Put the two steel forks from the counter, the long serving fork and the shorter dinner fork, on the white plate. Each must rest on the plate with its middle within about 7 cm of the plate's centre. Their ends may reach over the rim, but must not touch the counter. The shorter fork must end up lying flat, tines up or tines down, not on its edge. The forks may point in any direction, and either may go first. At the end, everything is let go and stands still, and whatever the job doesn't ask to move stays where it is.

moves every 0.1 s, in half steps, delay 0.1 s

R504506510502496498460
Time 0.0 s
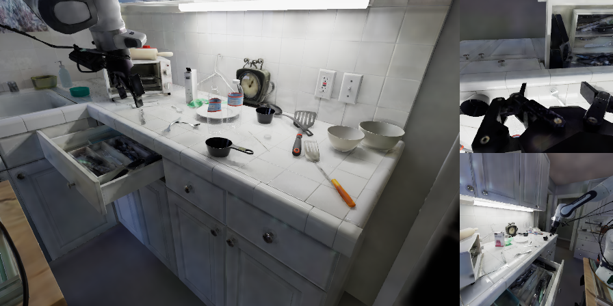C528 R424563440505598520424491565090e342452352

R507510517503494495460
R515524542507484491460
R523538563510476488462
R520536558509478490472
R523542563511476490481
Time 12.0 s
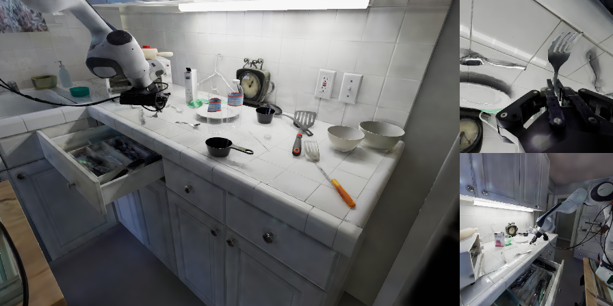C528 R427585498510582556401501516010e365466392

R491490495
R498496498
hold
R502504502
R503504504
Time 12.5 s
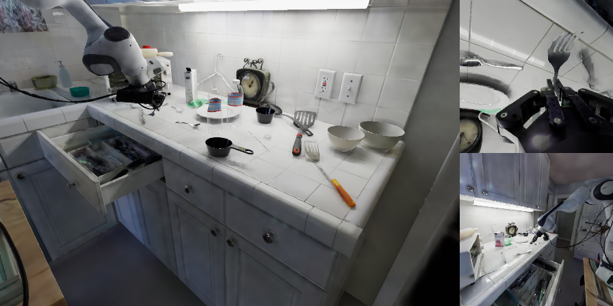C528 R426584497509582556401500516010e364465390

R503504504
R503504504
R503504504
R503504504
R503504504
R503504504
R503504504
R503502504
R505502505
R505500505
R505500505
R505498505
R503498504
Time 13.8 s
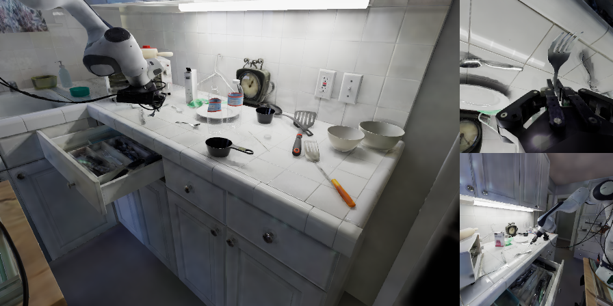C528 R426584497509582556401500516010e364465391

hold
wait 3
R511500504500504500490
R520500511500508500490
R547502527500518500490
R569502539500528500490
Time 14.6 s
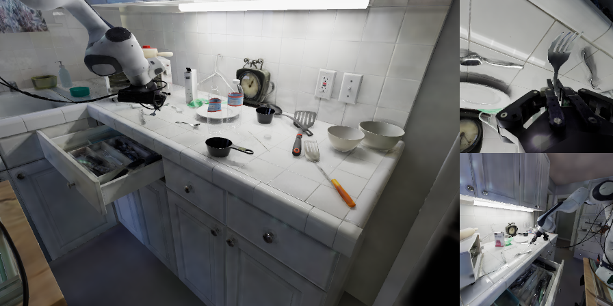C528 R428584499510582556402499518010e365467392

R567504540500528498490
R571506547500532498490
R574506553500534498490
R582504557500536498490
R564502546502528498490
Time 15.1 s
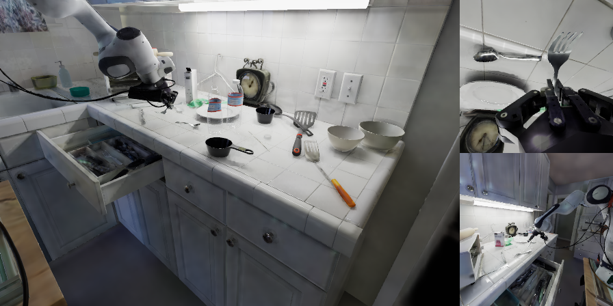C528 R441584506520582553407500535010e366472399

R567502548502528498490
R573502549502530500490
R582500553500534500490
R560502545500526500490
R561504549500526500490
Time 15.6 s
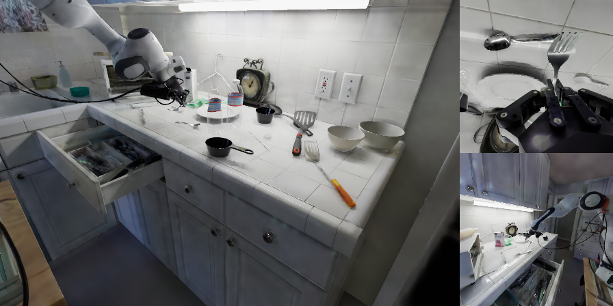C528 R455584513531582549415500552010e366481410

R565504552500530502490
R579502558500534502490
R561500549498526500490
R563500552498526500490
R568502556500528500490
